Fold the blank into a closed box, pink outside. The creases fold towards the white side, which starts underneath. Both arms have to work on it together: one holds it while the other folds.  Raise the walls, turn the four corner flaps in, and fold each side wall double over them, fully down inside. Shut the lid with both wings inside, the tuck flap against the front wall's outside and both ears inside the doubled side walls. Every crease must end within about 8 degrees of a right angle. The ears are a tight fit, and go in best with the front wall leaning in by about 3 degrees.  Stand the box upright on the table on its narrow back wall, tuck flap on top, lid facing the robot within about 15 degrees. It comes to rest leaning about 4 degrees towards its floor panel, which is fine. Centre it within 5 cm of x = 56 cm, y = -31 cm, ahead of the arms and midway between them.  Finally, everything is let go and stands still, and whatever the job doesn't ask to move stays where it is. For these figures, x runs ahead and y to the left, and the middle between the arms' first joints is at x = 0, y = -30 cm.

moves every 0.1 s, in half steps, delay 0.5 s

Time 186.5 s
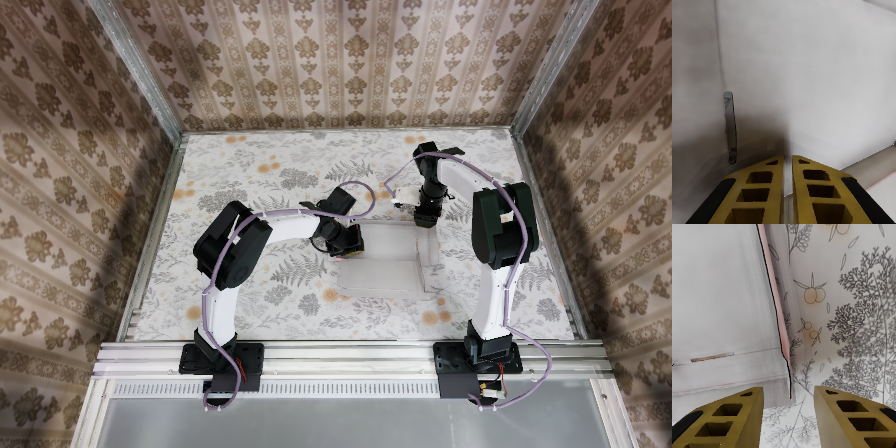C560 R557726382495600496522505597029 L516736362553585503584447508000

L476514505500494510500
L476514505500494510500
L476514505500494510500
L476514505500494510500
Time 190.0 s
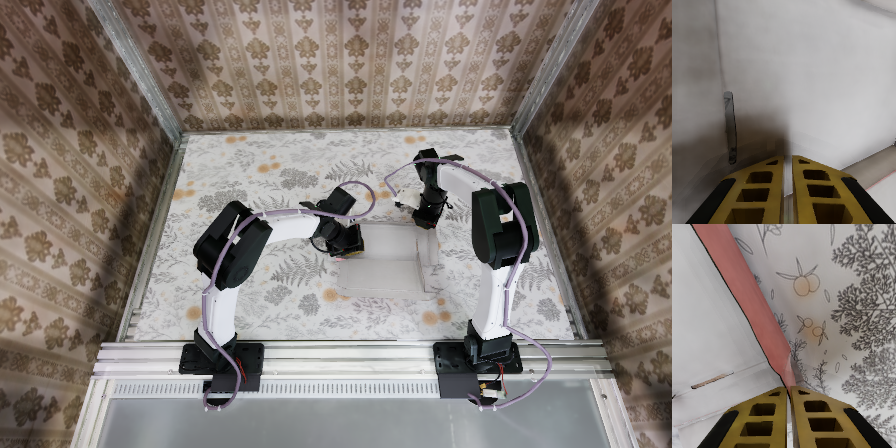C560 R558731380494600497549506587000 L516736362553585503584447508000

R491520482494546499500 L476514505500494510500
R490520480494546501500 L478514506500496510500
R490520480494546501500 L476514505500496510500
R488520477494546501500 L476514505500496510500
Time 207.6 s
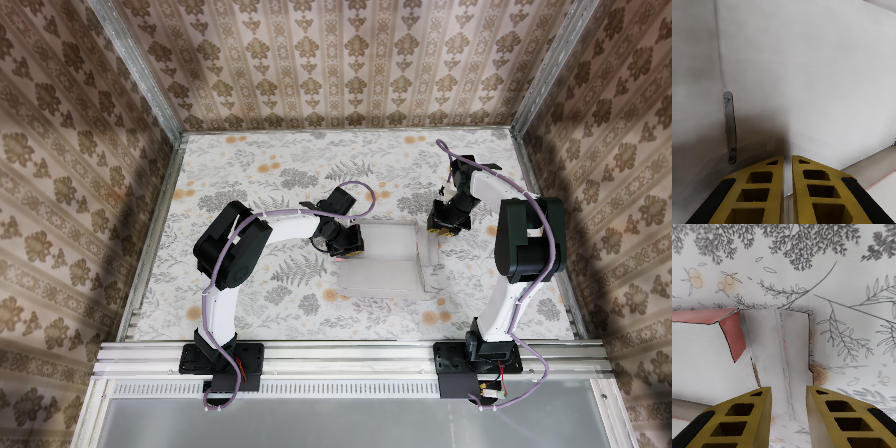C560 R568727370463593503592537485019 L516736362553585503584447508000

R491518476507488544500 L476514505500494510500
R486514477503492535500 L478514506500496510500
R482512480503494525500 L476514505500496510500
R479512483502496521500 L476514505500494510500
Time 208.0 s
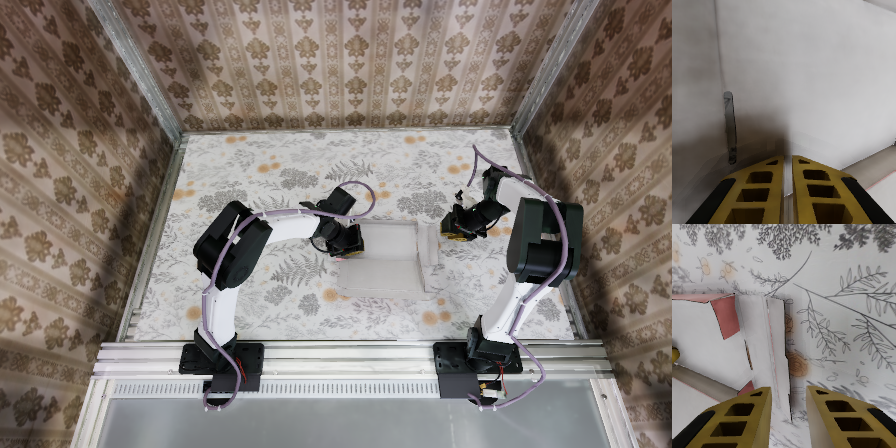C560 R574726368442581508580559492019 L516736362553585503584447508000

R481518484501496516500 L478514506500496510500
R480522486499498514500 L478514506500496510500
R482522488499498514500 L476514505500494510500
R484516489499498514500 L476514505500496510500
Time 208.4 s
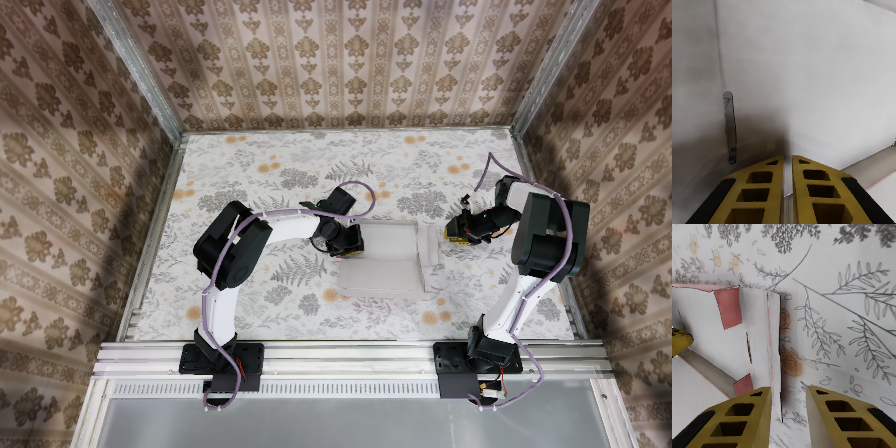C560 R574728367434574508574567496019 L516736362553585503584447508000

R486512491499500514500 L478514506500496510500
R486508491499500514500 L478514506500496510500
R484508489499498514500 L478514506500496510500
R484508489499498514500 L478514506500496510500
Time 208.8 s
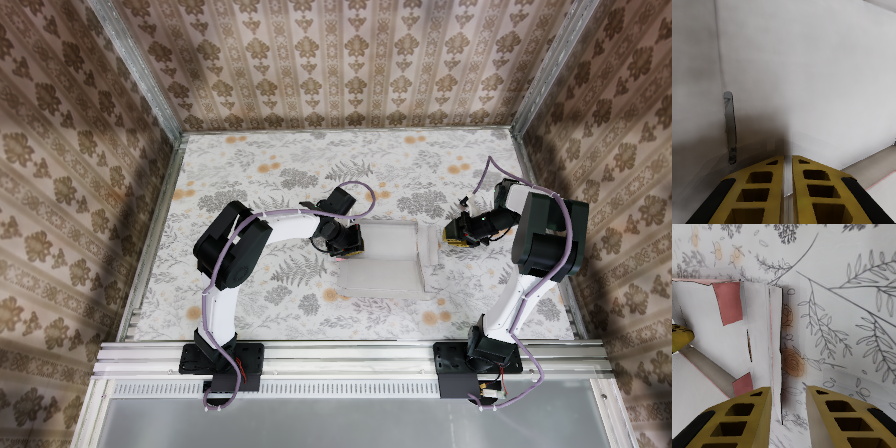C560 R573730366433573508573568496019 L516736362553585503584447508000

R488506489498498510500 L476514505500496510500
R491502494501500506500 L478514506500496510500
R496498499 L478514506500496510500
L478514506500496510500
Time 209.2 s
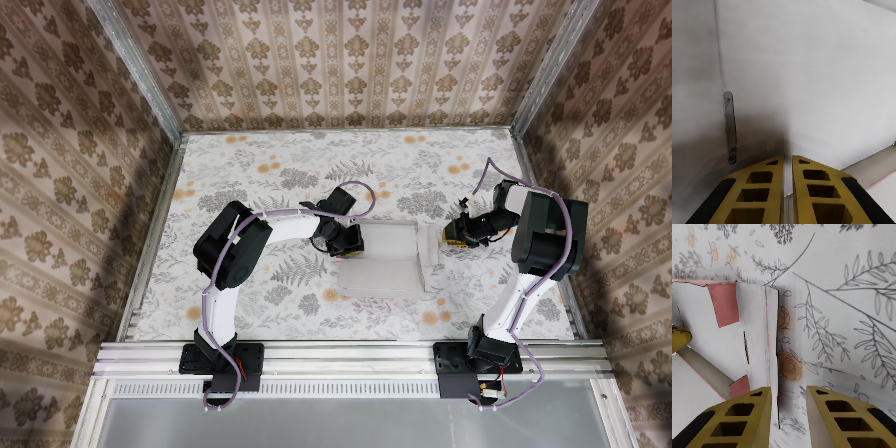C560 R573731366432573508573569497019 L516736362553585503584447508000

L476514505500494510500
L478514506500496510500
L476514505500496510500
L478514506500494510500
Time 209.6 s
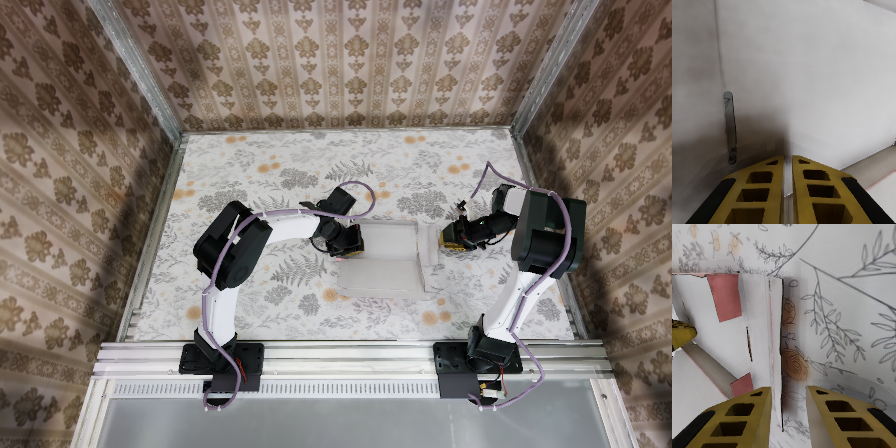C560 R571732365428569507569572496019 L516736362553585503584447508000

L478514506500496510500
L476514505500496510500
R494500501 L476514505500494510500
R484504501 L478514506500496510500
R475504501 L478514506500496510500
R471500502 L476514505500494510500
R468494506 L476514505500494510500
R470490508 L476514505500496510500
R480488510 L476514505500494510500
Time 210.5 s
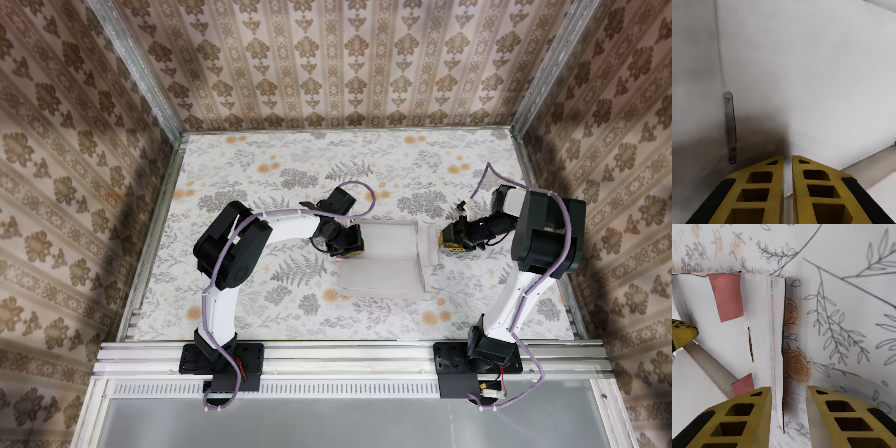C560 R571732365428569508569572497019 L516736362553585503584447508000

R488486510 L476514505500496510500
R496486509 L478514506500496510500
R496486507 L476514505500494510500
R497488505 L478514506500496510500
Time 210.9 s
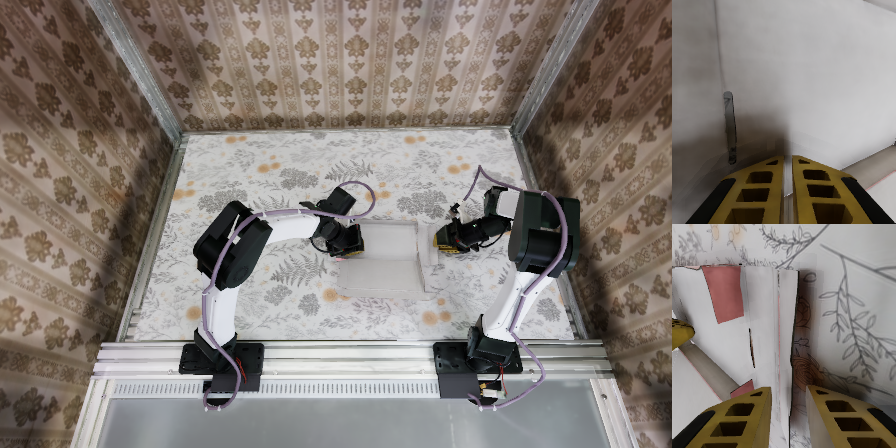C560 R566734364428570506569572497019 L516736362553585503584447508000

R497490505 L478514506500496510500
R497494505 L476514505500496510500
R495500503 L478514506500496510500
R496502501500500502480 L476514505500494510500
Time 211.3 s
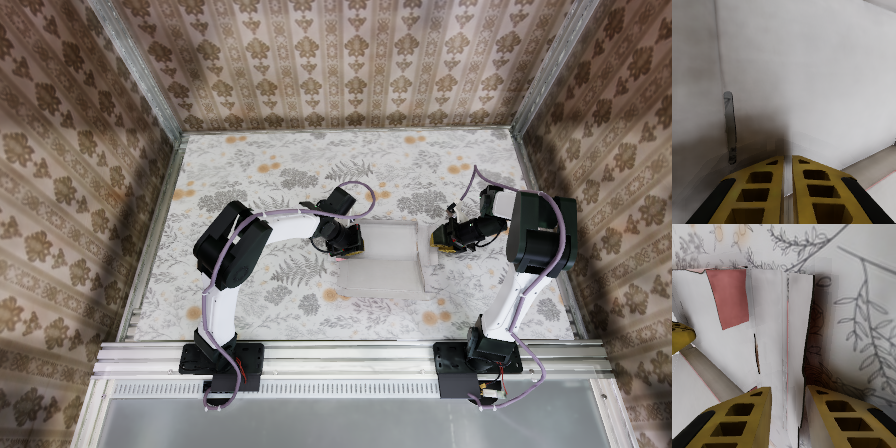C560 R565734365429570506570572497019 L516736362553585503584447508000

R496502499500500502480 L478514506500496510500
R498500502500500502495 L476514505500496510500
L478514506500496510500
L478514506500496510500
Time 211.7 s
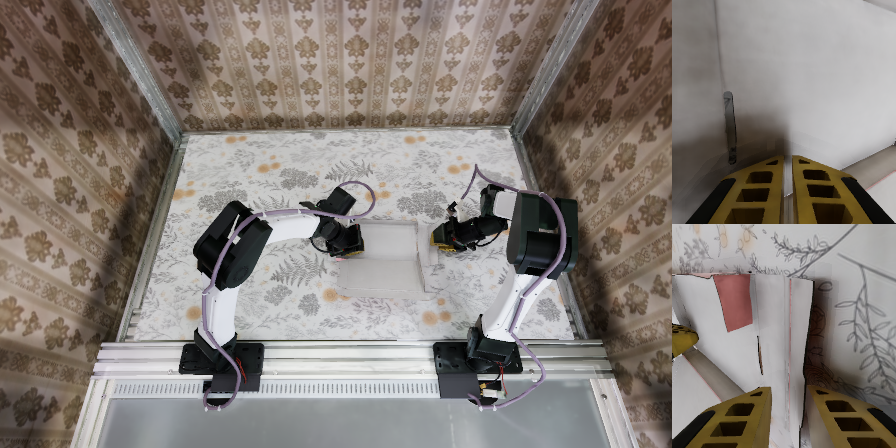C560 R565733365429570508570572496019 L516736362553585503584447508000

L478514506500496510500
L476514505500496510500
L476514505500496510500
L478514506500496510500
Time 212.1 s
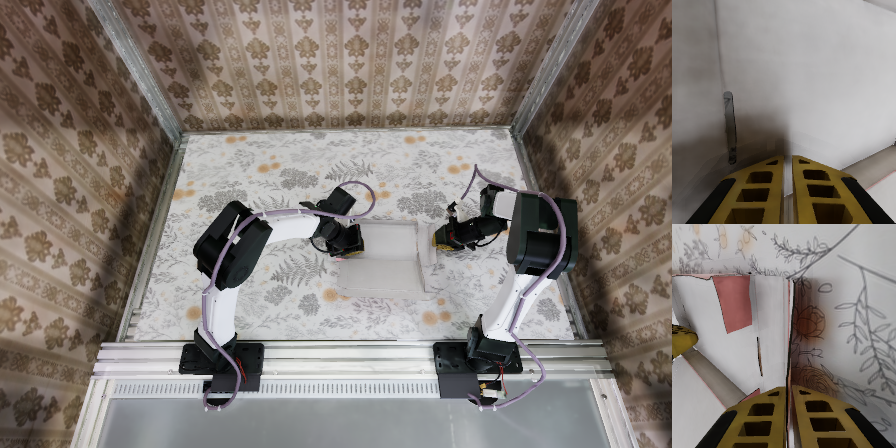C560 R565733365429570508570572496001 L516736362553585503584447508000

L479514504500496510500
R496494501499500494499 L478514506500496510500
R494488501498500487499 L478514506500496510500
R492482500498500481499 L476514505500494510500
R492476500498500477499 L478514506500496510500
R488472500498502471499 L476514505500494510500
R484470501497502467499 L476514505500494510500
R482468500497502463499 L476514505500494510500
R480466500497502463500 L478514506500496510500
R475470501497502465499 L476514505500494510500
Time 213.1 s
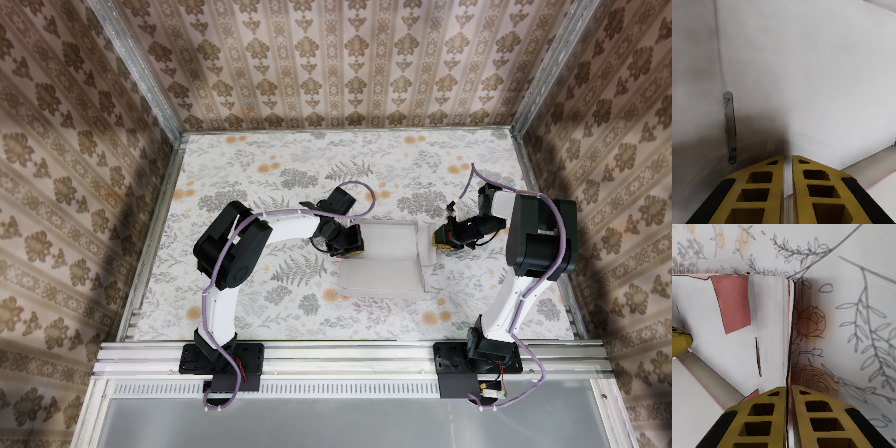C560 R565733365435576507576565496001 L516736362553585503584447508000

R473474501497502463500 L476514505500494510500
R473480501495502462500 L476514505500494510500
R475486501496504460499 L476514505500494510500
R484494501496504458499 L476514505500494510500
